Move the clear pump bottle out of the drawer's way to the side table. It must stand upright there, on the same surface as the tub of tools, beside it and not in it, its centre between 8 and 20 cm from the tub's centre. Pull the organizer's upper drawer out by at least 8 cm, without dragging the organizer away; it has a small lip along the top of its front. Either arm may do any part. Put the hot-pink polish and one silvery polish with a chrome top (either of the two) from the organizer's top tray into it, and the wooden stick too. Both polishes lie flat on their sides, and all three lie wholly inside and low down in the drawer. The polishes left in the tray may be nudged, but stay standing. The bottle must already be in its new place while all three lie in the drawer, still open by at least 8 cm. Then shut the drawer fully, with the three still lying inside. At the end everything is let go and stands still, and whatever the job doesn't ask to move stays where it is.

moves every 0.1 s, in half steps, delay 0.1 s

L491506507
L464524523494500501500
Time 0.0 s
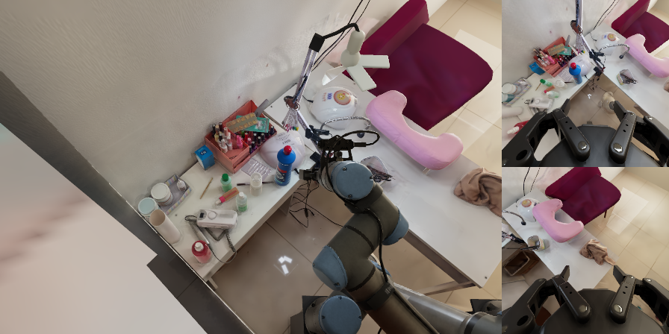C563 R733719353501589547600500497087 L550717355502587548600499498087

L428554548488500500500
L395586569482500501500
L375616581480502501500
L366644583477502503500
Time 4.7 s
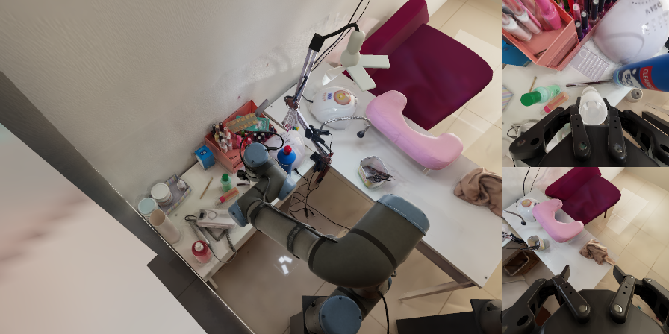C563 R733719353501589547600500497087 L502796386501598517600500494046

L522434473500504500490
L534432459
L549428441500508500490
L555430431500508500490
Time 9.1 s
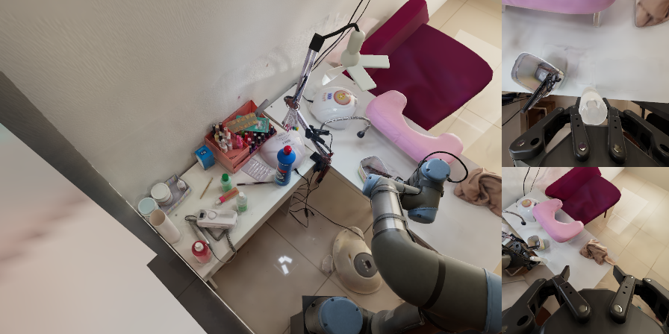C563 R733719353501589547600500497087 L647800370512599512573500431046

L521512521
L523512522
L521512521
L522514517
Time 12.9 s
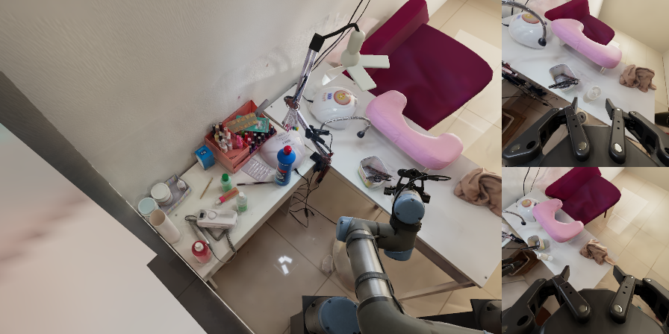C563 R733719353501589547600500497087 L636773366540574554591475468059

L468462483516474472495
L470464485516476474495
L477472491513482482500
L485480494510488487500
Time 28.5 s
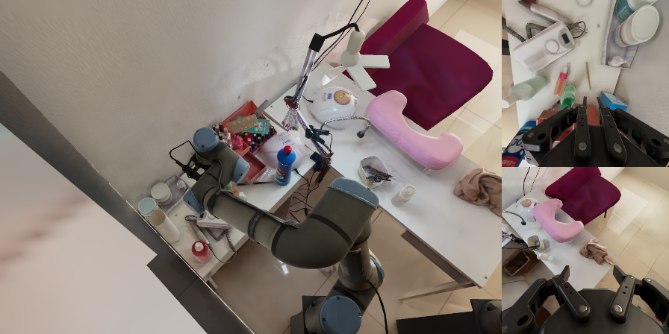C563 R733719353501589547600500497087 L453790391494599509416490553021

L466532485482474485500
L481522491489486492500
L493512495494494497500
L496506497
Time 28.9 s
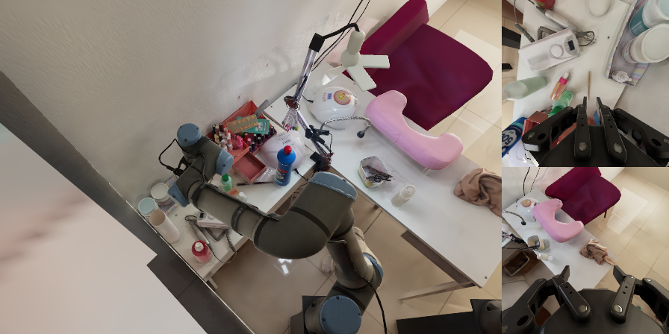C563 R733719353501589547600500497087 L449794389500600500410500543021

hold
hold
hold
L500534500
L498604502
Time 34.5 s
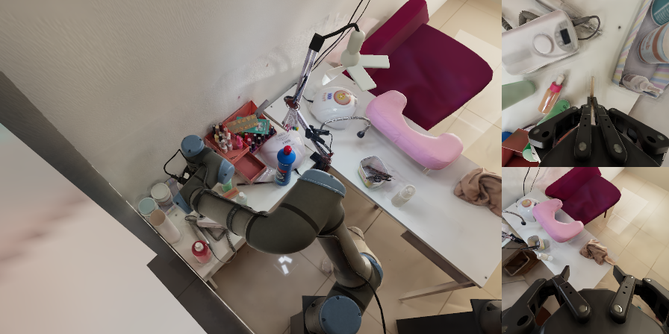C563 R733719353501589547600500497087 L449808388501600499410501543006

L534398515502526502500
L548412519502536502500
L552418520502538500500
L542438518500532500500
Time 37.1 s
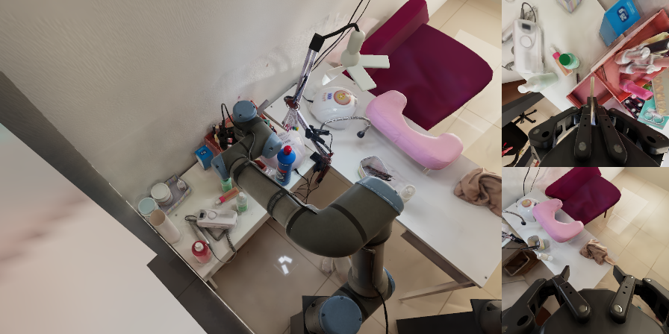C563 R733719353501589547600500497087 L495786405500600500504500600006

L506502501
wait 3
L500510498
L500518498
L500530498
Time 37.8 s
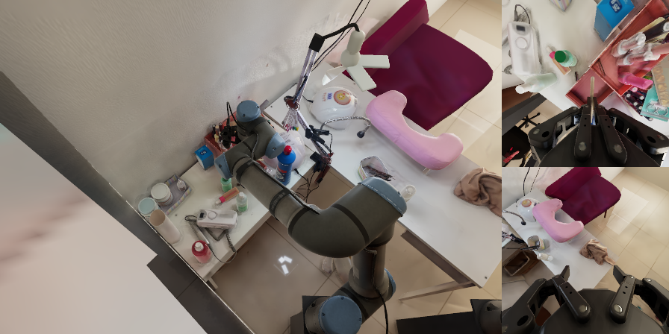C563 R733719353501589547600500497087 L495787405500600500506500600006

L500534498
L501538496
L501526496
L500526498
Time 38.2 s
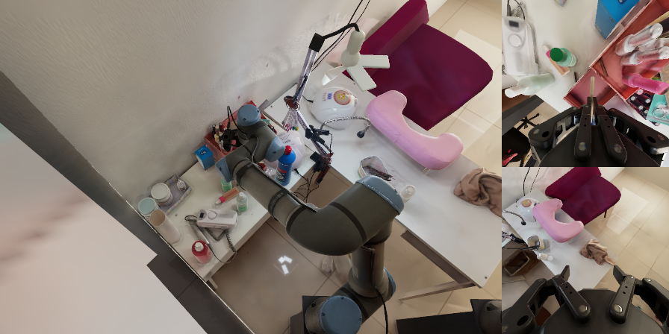C563 R733719353501589547600500497087 L496793405500600500506500600006

L498528498
L498536498
L498526498
L500526498
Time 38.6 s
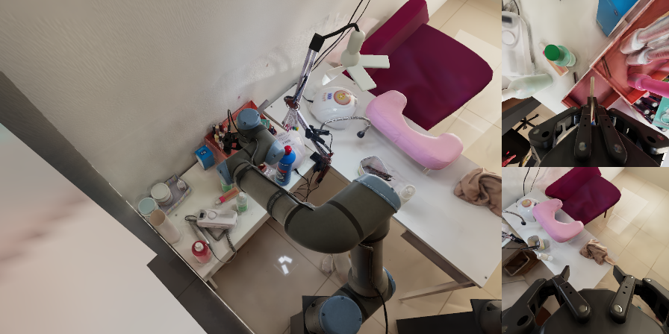C563 R733719353501589547600500497087 L496797405500600500506500600006

L500528498
L500536498
L498526500
L500526498
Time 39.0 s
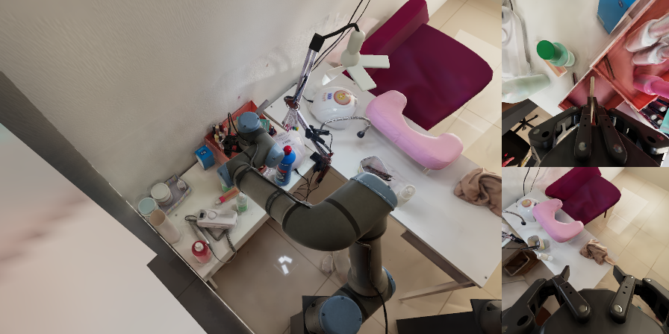C563 R733719353501589547600500497087 L496802405500600500506500600006

L500528498
L500530498
L498524500
L498518498
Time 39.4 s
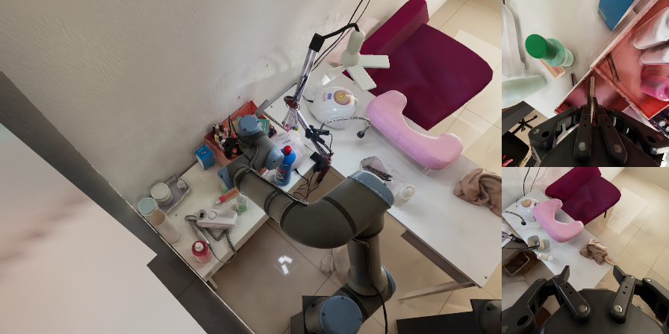C563 R733719353501589547600500497087 L496805405500600500506500600006

L500512498
L500506498
L500504500500500500508
L500504500500500500508
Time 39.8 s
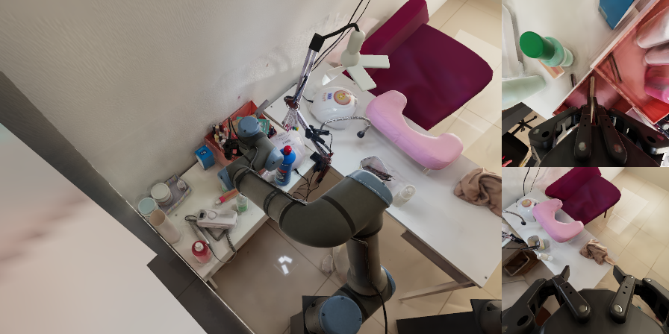C563 R733719353501589547600500497087 L496807405500600500506500600006

L500504500500500500508
hold
hold
hold
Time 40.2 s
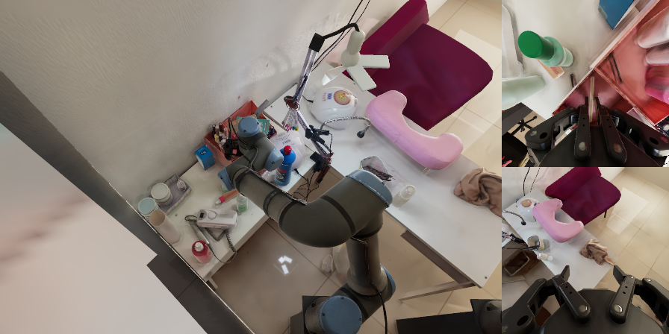C563 R733719353501589547600500497087 L495807405500600500506500600014

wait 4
L500488500502502502500
L500474500501504504500
L498446500506508511500
L500426502508512515500
L497424506513516520500
L497436510513518522500
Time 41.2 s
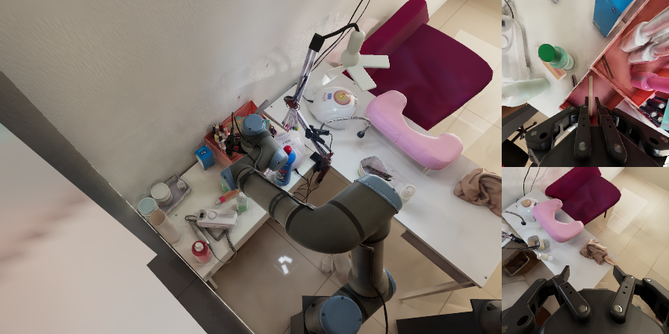C563 R733719353501589547600500497087 L495797405492600505513496599014

L494458515516520527506
L491472519518522529506
L491482521520524531507
L491482521520524531500
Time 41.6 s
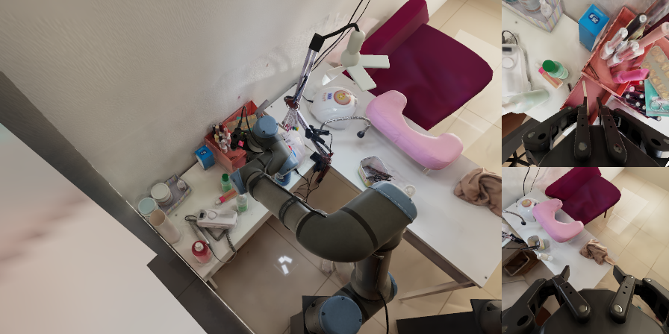C563 R733719353501589547600500497087 L493791408476595518528489595020

L493482523520524531505
L491484523518524531500
L491484523518524531505
L491484521518524531500
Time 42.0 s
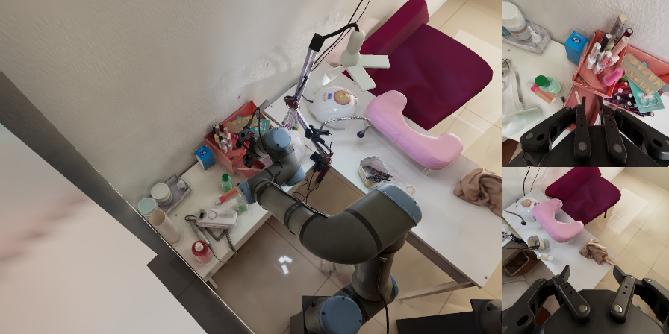C563 R733719353501589547600500497087 L492788412462586534544485588025

L496490514511516520500
L496492514512514518500
L496492516511514520500
L496492514513516520500
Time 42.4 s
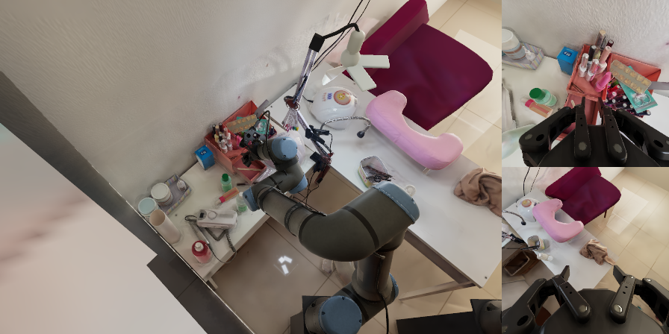C563 R733719353501589547600500497087 L490787415454577545555485582027

L496490516513518522505
L493488517515520524505
L491486519518524531500
L492486515518524531500
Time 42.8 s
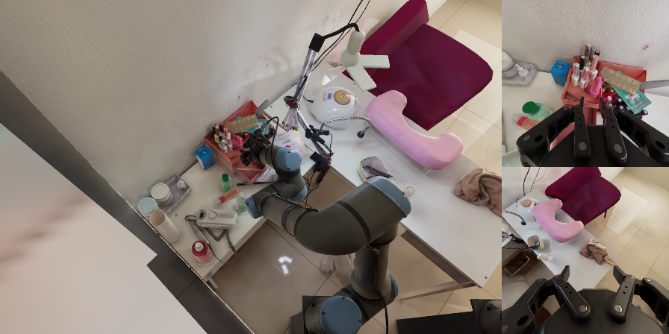C563 R733719353501589547600500497087 L489784418449564558567487573032

L494486511518524531500
L495484509518524531500
L495484509518524531500
L495484509518524531500
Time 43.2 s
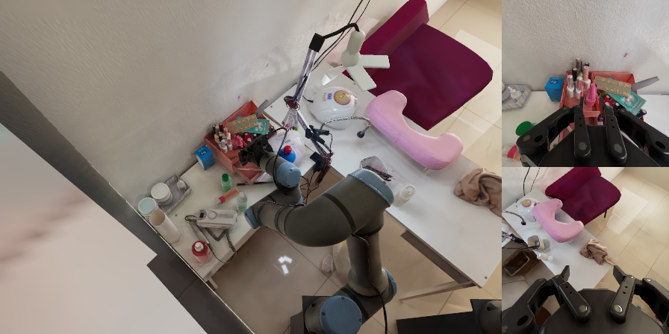C563 R733719353501589547600500497087 L488781420449546572580494560032

L497488506515518522500
L497492504510512516500
L498496502505506507500
hold
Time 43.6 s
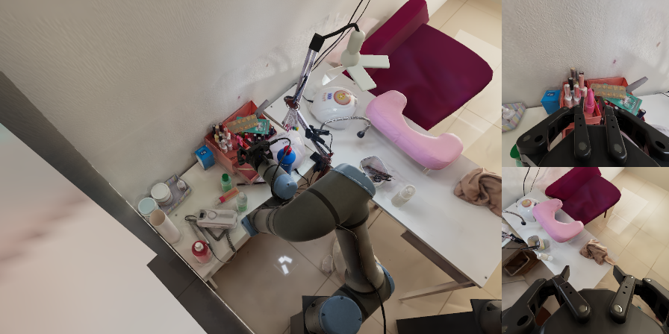C563 R733719353501589547600500497087 L488780421451535580585500552032

hold
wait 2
L497502506
L495504509
L489510517
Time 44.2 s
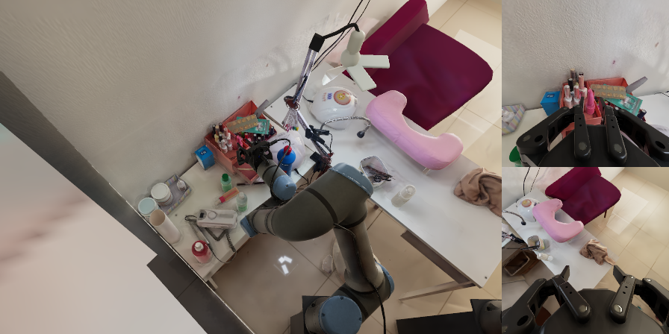C563 R733719353501589547600500497087 L487780422451534580585500552032

L489514521
L486516524
L488516525
L491510517
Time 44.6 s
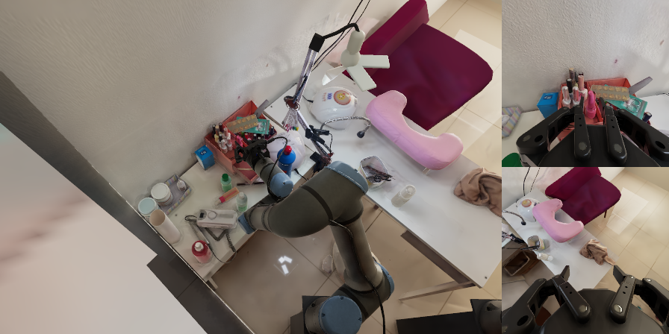C563 R733719353501589547600500497087 L485782425451534580585500552032

L496508514
L497506510
L497504508500500500467
L499502504500500500467
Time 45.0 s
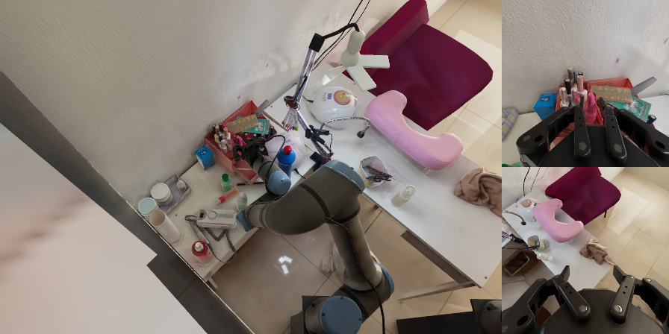C563 R733719353501589547600500497087 L484784427451534580585500552032

L502500500500500500469
L502500500500500500482
L502500500500500500482
L502500500500500500482
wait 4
L500492500
L500482500
L500466498496498497490
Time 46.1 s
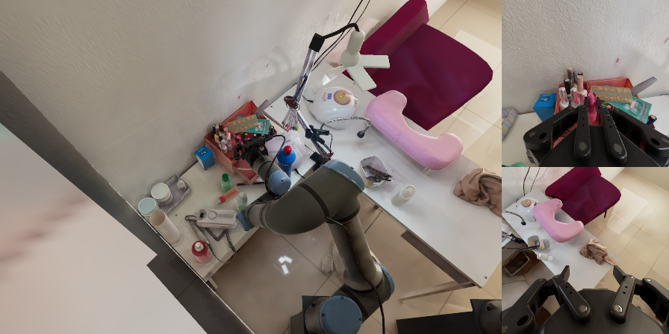C563 R733719353501589547600500497087 L484783427451534580585500552018

L503454496495498495490
L507456493486496488490
L512464490480496483490
L512474490480496485490
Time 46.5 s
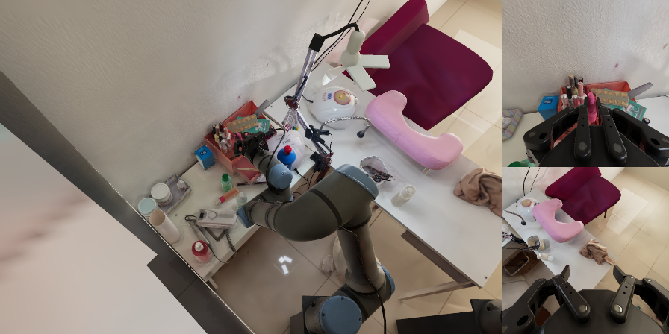C563 R733719353501589547600500497087 L485777427451542577584499554018

L507480491485498490490
L503490496493498495490
L500492498
L500496500
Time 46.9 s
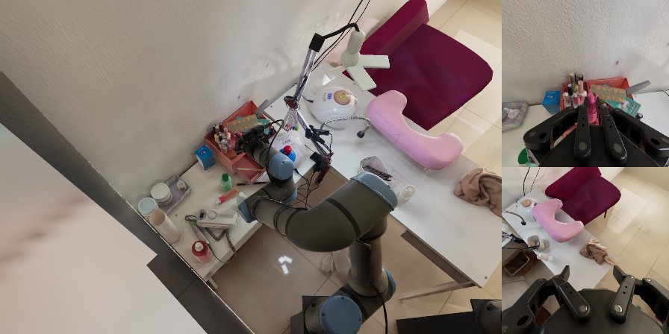C563 R733719353501589547600500497087 L486774425453551572583498555018

L500496502
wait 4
L501500490496500497490
L505504481491500495490
L508508471485500490490
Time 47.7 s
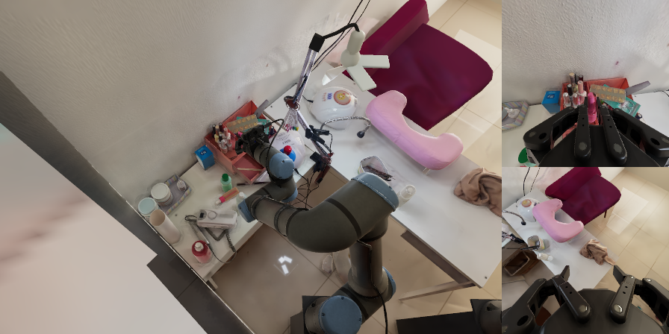C563 R733719353501589547600500497087 L487774424454553571583498556018

L510510471483500489490
L511510469483500489490
L510510471485500492490
L509512469483500489490
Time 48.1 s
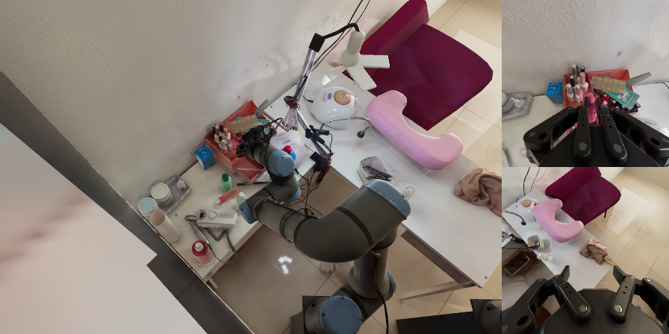C563 R733719353501589547600500497087 L489775419458563565583498556018

L509514469482500487490
L509514467478500485490
L505508479485500490490
L502514484480500487490
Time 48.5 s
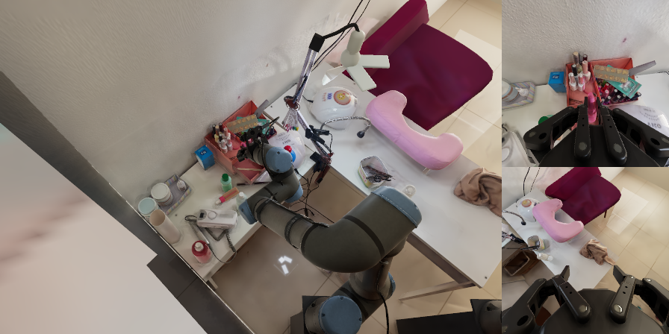C563 R733719353501589547600500497087 L490778413464574557583498556018

L500524484474500484490
L498518488476500486490
L498520488476500484490
L498524488472500482490
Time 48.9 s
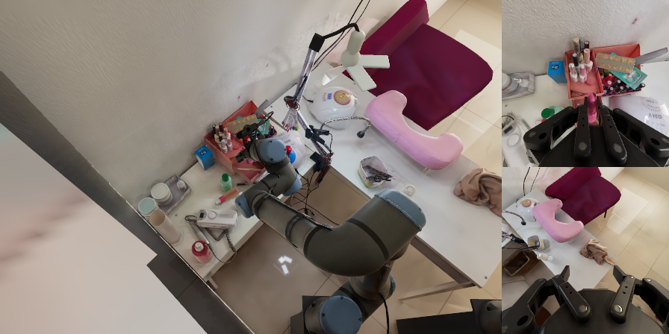C563 R733719353501589547600500497087 L491781411470584545583499556018

L499522490478500485490
L497524490476500484490
L498528488472500482490
L497522490476500484490
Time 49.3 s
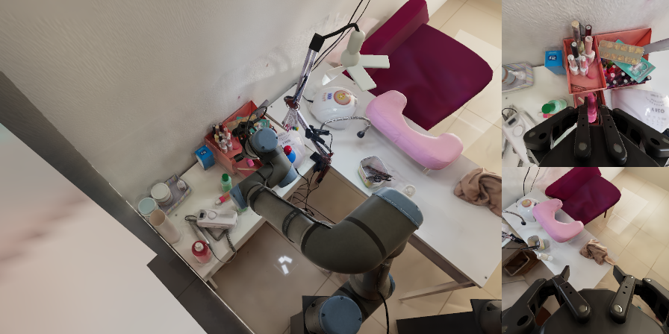C563 R733719353501589547600500497087 L491785409481593530583499556018

L500524488476500484490
L500528488472500482490
L497524490476500484490
L497524490476500486490
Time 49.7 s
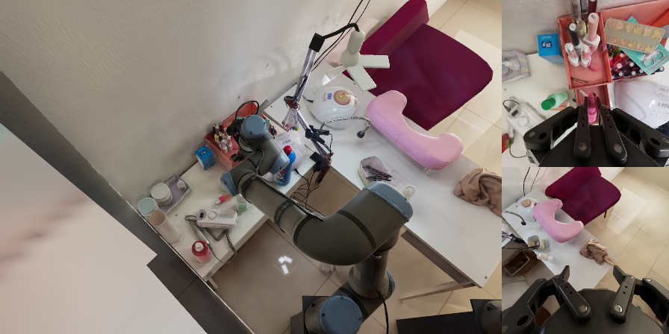C563 R733719353501589547600500497087 L491789407491599515583499556018

L500526486472500484490
L499524490476500484490
L501526492484500487490
L501528494487500492490
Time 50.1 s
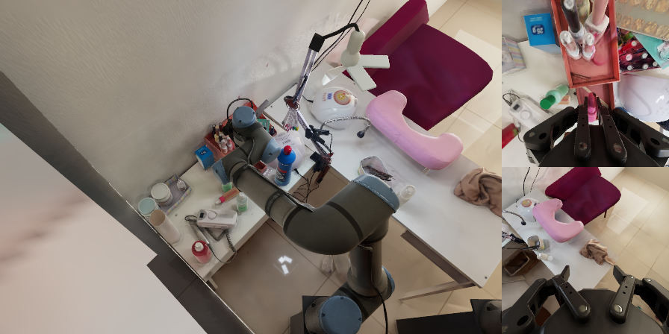C563 R733719353501589547600500497087 L491793405499600502583500556018

L499528494487500492490
L499528496493500495490
L500532500
L498536500
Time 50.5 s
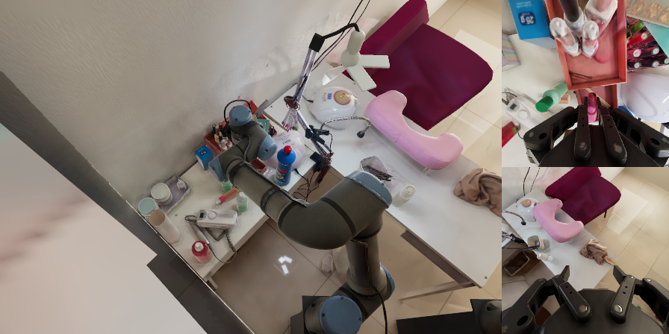C563 R733719353501589547600500497087 L491797405503600496583500556018

L500532498
L500526498
L500518500
L500510500
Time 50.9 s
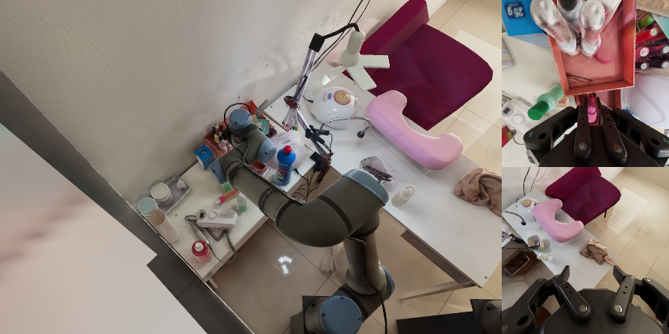C563 R733719353501589547600500497087 L491801405503600496583500556018

L500506500498500500514
L500504500498500500509
L500504500500500500509
hold
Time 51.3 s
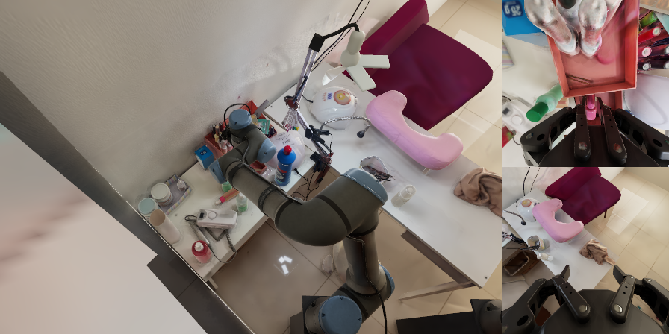C563 R733719353501589547600500497087 L490802405503600496583500556028

hold
hold
hold
hold
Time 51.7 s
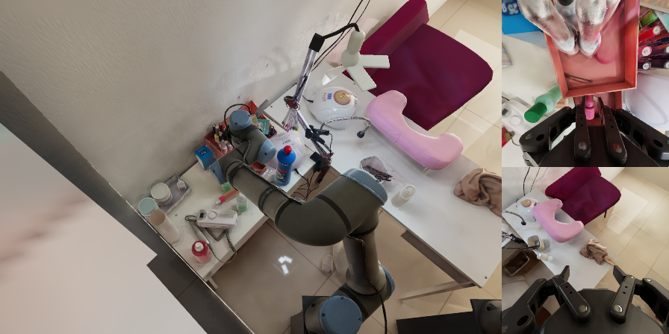C563 R733719353501589547600500497087 L491802405503600496583500556026

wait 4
L500488500504500503500
L498476500507500505500
L498456502517500511500
L495444503522500513500
L487450508530502519500
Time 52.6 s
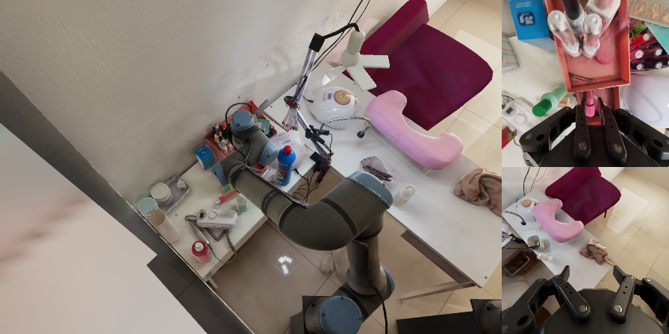C563 R733719353501589547600500497087 L490796405497600505583500556026

L478466513531502521500
L471482516533502521500
L473484516531500521500
L480490511524500516500
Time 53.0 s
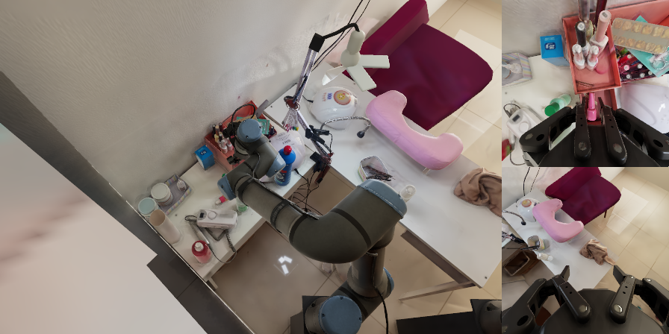C563 R733719353501589547600500497087 L486791407486596522583499555026

L482490512522500515500
L478490513526502516500
L480492509522502513500
L480492509522502513500
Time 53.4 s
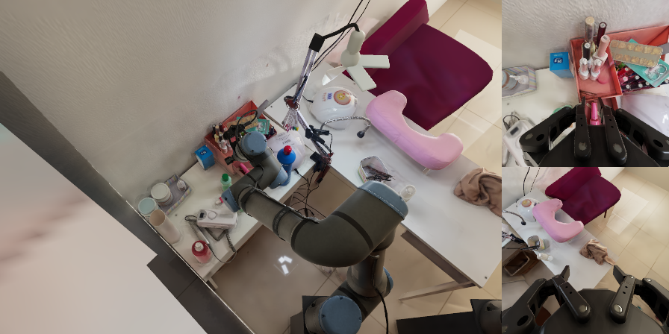C563 R733719353501589547600500497087 L481789410475589539584499555026

L482490512522502513500
L480492511524500516500
L482496510520500513500
L485496508519500511500
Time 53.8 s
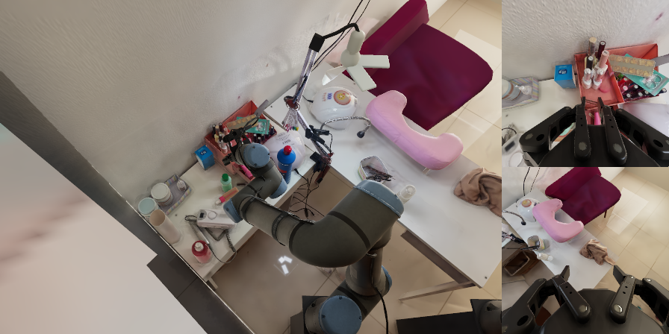C563 R733719353501589547600500497087 L478786412467580551584500555026

L485496508519502511500
L487498508515502510500
L489498506515502510500
L491498507515500508500
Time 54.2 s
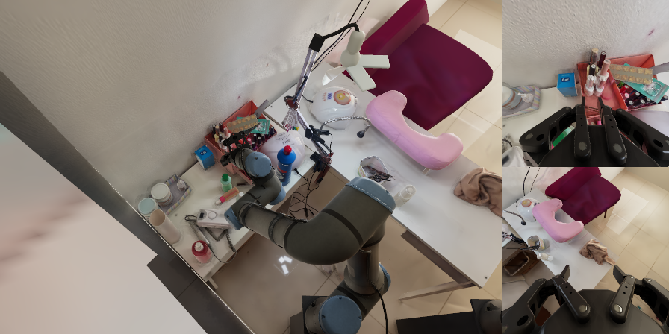C563 R733719353501589547600500497087 L475785413463572558584500554026

L491498505517500509500
L493498507515500508500
L493498505511500508500
L495494507518502513500
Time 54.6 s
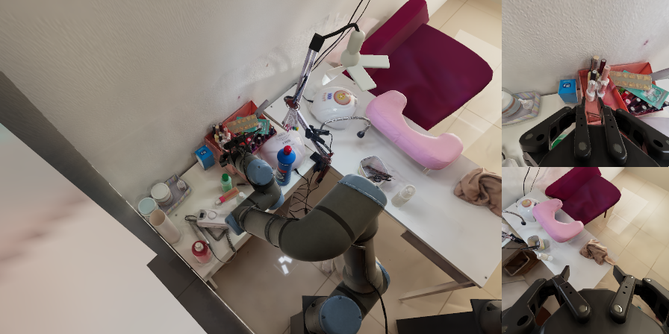C563 R733719353501589547600500497087 L473784415458563566584500554026

L495490507528502518500
L497488508535502521500
L497488510536500519500
L497492508526500516500
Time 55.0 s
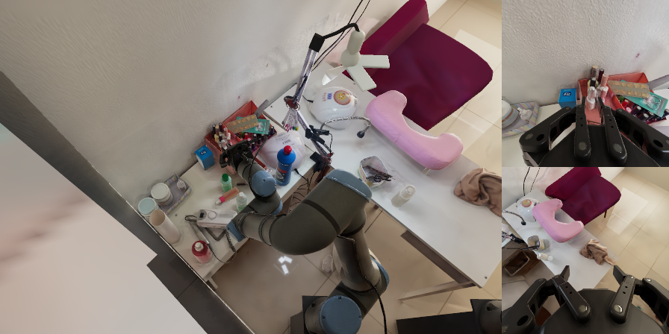C563 R733719353501589547600500497087 L472781416452543577585500553026

L497496506519502511500
L500498502507502505500
hold
hold
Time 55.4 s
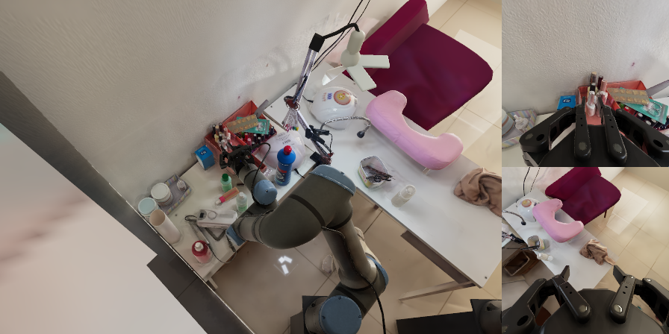C563 R733719353501589547600500497087 L471780417451534580585500552026

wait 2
L502504502500500500493
L499508504500500500493
L495512509500500500493
L492514515
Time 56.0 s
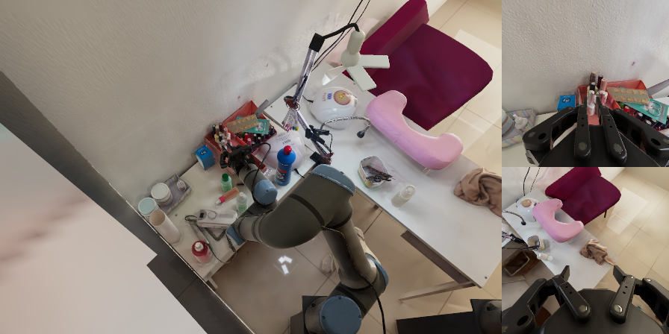C563 R733719353501589547600500497087 L471781417451534580585500552019

L489512519
L489512519
L487510518
L489512519
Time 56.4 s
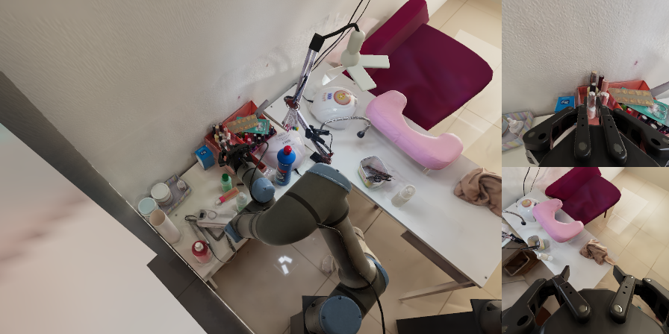C563 R733719353501589547600500497087 L469782420451534580585500552019

L492510515
L494508511
L497504506500500500480
L498504502500500500480
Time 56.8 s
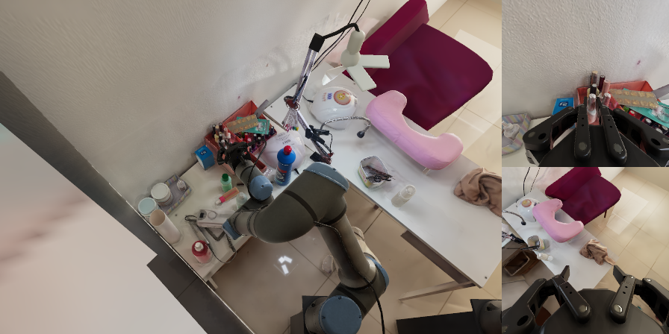C563 R733719353501589547600500497087 L468783423451534580585500552018

L500502500500500500481
L500502500500500500485
L500502500500500498485
L500502500500500498485
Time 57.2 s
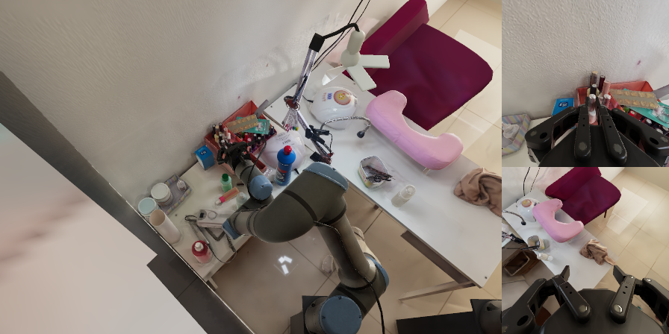C563 R733719353501589547600500497087 L468783423451534580585500552014

hold
hold
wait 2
L498494500
L498484500
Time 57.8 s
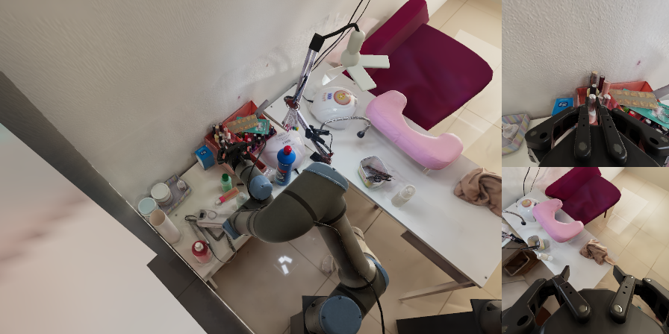C563 R733719353501589547600500497087 L468784423451534580585500552014

L498466498496498497490
L501452496
L503452490487496490490
L508462487480496485490
